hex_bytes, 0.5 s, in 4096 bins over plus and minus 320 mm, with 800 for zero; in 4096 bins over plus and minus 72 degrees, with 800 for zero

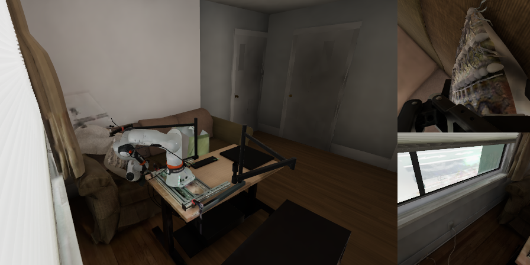R -566 1068 1677, 1 51 86, -54 73 -42, 88. Camera 1161, 0 35 94, 100 0 0

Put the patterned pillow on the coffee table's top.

7FC8018617FE7FE801000
